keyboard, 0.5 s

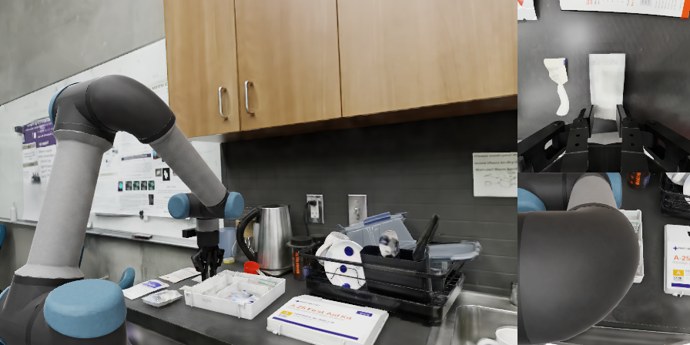R -182 350 1056, -2 100 -2, 60 3 80, 26. Camera 379, 0 1 100, 100 5 0

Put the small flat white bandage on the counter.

> a1 z14
